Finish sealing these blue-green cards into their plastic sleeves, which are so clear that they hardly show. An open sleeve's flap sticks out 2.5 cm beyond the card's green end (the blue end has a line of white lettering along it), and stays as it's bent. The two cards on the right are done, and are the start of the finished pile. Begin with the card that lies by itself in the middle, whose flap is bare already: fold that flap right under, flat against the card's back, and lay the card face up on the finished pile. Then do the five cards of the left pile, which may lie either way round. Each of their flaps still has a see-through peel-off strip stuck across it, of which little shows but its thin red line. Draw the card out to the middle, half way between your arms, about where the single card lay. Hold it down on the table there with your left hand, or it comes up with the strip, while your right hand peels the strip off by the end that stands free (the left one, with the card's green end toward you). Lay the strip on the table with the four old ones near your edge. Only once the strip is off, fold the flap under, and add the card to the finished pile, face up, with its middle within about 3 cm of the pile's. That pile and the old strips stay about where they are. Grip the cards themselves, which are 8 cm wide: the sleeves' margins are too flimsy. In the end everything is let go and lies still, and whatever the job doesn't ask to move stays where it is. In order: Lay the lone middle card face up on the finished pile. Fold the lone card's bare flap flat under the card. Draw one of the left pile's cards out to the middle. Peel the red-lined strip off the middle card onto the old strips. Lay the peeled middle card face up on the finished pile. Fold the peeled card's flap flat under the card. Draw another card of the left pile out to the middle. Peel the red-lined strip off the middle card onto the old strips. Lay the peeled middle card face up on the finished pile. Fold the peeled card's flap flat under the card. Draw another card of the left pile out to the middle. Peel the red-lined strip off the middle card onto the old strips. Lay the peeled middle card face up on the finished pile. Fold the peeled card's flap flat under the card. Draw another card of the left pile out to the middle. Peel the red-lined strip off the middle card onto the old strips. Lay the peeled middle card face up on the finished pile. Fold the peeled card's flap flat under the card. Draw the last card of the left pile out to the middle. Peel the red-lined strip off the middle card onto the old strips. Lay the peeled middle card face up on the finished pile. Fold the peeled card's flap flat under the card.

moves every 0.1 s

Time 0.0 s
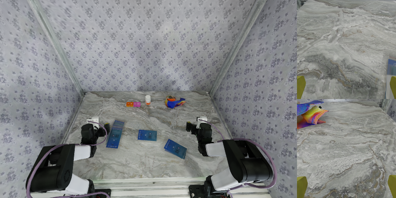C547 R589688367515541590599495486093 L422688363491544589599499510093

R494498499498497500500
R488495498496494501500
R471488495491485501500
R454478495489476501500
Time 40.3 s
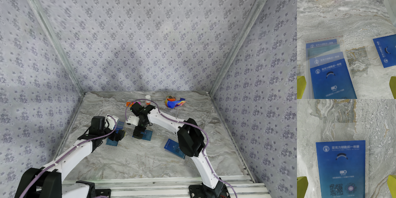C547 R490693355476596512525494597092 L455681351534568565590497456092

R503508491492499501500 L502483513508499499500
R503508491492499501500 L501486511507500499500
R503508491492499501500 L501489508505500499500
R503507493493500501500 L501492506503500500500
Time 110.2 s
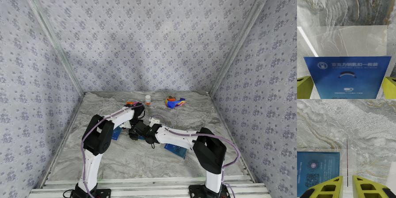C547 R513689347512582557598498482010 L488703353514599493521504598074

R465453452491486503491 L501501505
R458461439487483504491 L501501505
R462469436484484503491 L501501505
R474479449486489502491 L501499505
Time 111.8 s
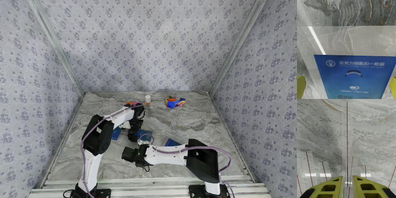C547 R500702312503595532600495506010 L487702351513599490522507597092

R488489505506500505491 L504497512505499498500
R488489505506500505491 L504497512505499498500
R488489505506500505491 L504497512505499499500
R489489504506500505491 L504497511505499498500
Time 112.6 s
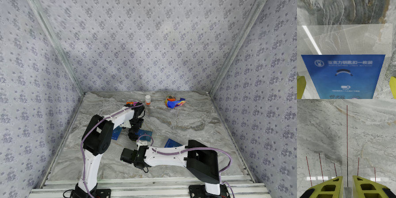C547 R497701312499593537600499506010 L488702354514599494522502598092

R500493503 L501497501
R499493502 L501497500
R499493501 L501498500
R499494501 L501498500
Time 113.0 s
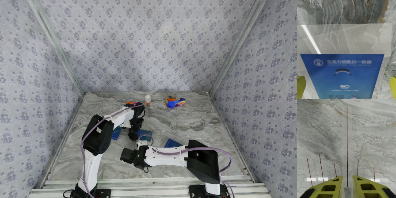C547 R497700313499593537600499506010 L488702354514599495521502598092

R499495501 L500498500
R500497500 L500498500
hold
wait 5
R500500500500500499515 L502494501
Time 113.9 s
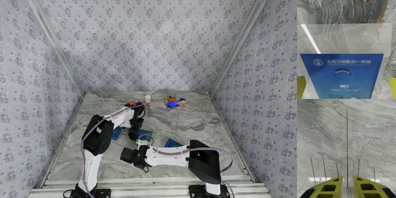C547 R496699313497593538600500506010 L488702354515599495521502598092

R501500500500500499515 L503489503
R501498500500500499512 L503475504
R503498499 L500466500
R503488499 L493456494497506506500
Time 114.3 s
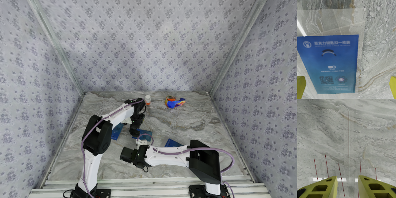C547 R496698313497592538600501506023 L491694358517599499521497598092

R503478499 L487450489497512510500
R503470499 L477455486500524518500
R505467499 L469466483502535524500
R508477498499500497507 L461484479507547531500
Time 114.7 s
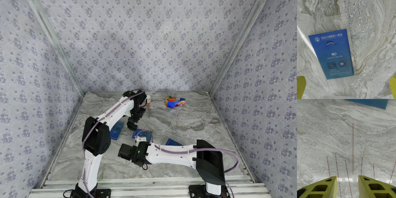C547 R494688313494592539600504506025 L487679359506600503540495591092

R510488498499500496507 L457491482512555533500
R510499502498496495525 L454493486519559531500
R507503507498491495521 L456491497527562527500
R502502520497478496538 L461490508534562521500
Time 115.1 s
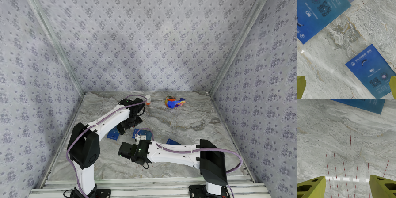C547 R496686314495592538599500511057 L473680350486597519582501557092

R499503533496468497527 L467490516538563516500
R493503547494453498528 L472489523542563510500
R486504554493441499515 L474487527544563505500
R479504557493432500509 L480484529542558500500
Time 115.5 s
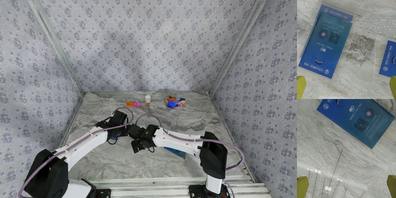C547 R499684331488595530588497546091 L458682347500586552600498504092

R472508558493427500500 L492480527539555496500
R473523548493430498500 L505477525533546496500
R479534535492435495500 L513478519528538496500
R488541514491449494500 L517480513521528497500
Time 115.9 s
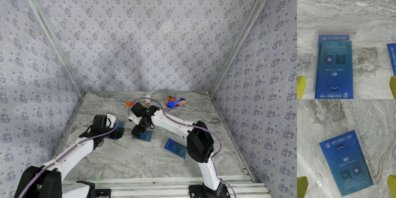C547 R492684352475595519548495588092 L452681352524572565595496470092

R492542502491462495500 L516483508516519498500
R496537492491476497500 L512485506512513498500
R496532491492485499500 L509489504509509499500
R497525492493492500500 L506491503508506499500
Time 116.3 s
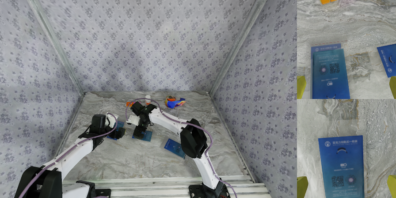C547 R491689353476596512525494597092 L455679353532567567591497460092

R497523493493495501500 L505492503507505499500
R497524494492497501500 L504493503506504499500
R498524494492498501500 L503494504505502499500
R498524493492499500500 L502496503503501499500
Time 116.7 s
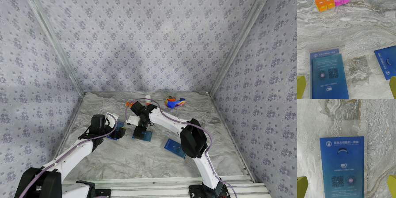C547 R491689353476596511523494597092 L456677354535564569590498456092

R498524494492499500500 L500498501
R499522494493499500500
R499515496495500500500
R499506497
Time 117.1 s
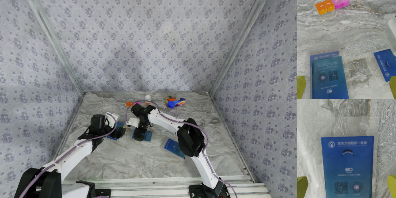C547 R490694352476597505522501597092 L456677354535562570590499456092

R499502498 L500502499
hold
hold
hold
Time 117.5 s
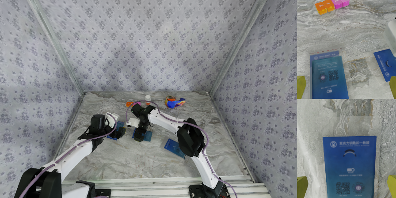C547 R490695351476597504522502598092 L456677354535563570590499456092

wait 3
R499502502
R499505502
R499512503
R499517505
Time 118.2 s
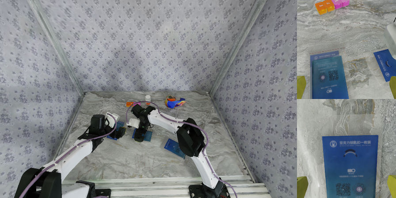C547 R491696351476597504522502598092 L456677354535563570590499456092

R499519506
R499518506
R499514505
R499511506
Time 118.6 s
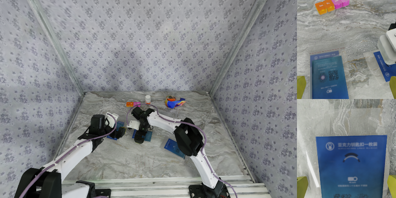C547 R491702351476597503522502597092 L456677354535563570590499456092

R498507506
R499505506
R500503505
R501503504
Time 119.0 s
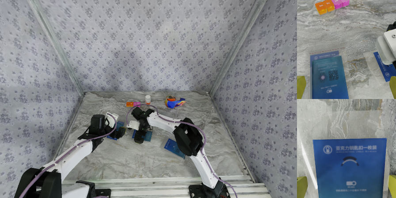C547 R490703351476597504522502598092 L456677354535563570590499456092

R501503504
R501503503
R501503503
R501503502
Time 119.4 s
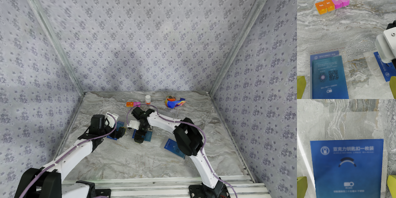C547 R490703352475597505522501597092 L456677354535563570590499456092

R501503500
R501502500
R501502499
R501502499
R501502499
R501502499
R501502499
R501502499
R501502500
R501502500500499499484
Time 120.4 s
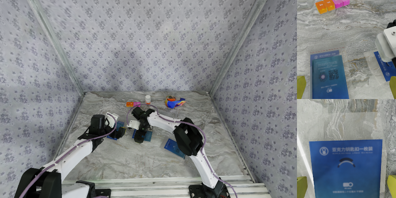C547 R490703352475597505523501597092 L456677354535563569590499456092

R501502499500499499484
R501502498499499499491
R501501498
R501501498
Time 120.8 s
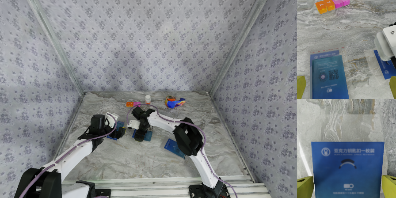C547 R490703353474597506523500597077 L456677354535563569590499456092

R501501498
R501501498499499499488
R501501498499499499488
R501501498499499499490
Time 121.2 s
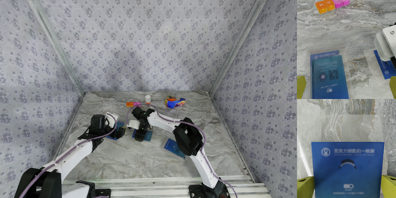C547 R490703353474597505522500597075 L456677354535563569590499456092

R501501498499500499490
R501501498500500499490
R501501498
R501501498
R502498498
R502495499 L500500500
R503486499499503499490 L502498498
R504476499499505499490 L505497495
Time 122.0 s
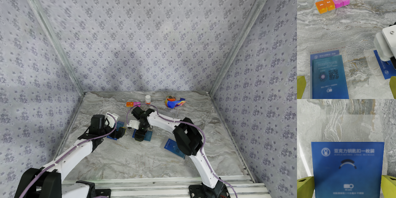C547 R490703353475597505522501598075 L456677354535563569590498456092

R507464498499516498490 L514496486503500499500
R510453499500526498490 L524494477505500498500
R513449503502542498490 L538493465507500497477
R516445507504555499490 L544489463511498495477
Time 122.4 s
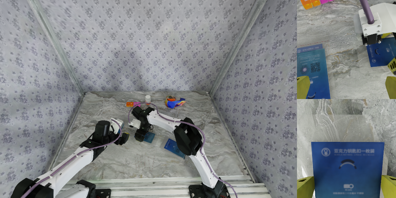C547 R494701351483599502539505592075 L463678346537563568588498453083

R517446507505564499490 L548488460513496494460
R517445507506569500490 L546488461513493493467
R516448508507572501490 L543487466513491492460
R518452507506573502490 L538485470514489491470
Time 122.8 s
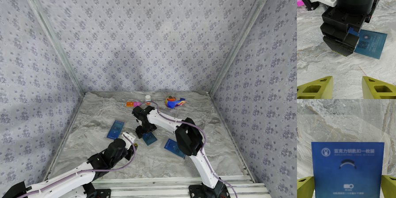C547 R501699351496600506585500553075 L483679327544557569584501446029

R519455507506573502490 L529484482513487491471
R520457507505572502490 L522485492511487492484
R518459507506564503490 L513488507508487493500
R518463508506556503490 L509487516507489494500
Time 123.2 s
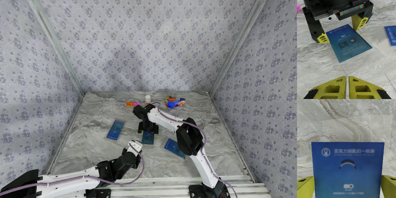C547 R507696350505600504599496485075 L492680320541550576587503451000

R515467508506541503490 L509484518506493493500
R511467507507529503490 L510481517505495493500
R505467507507518503490 L511479513505497493500
R503467507507511503490 L509479512505497494500
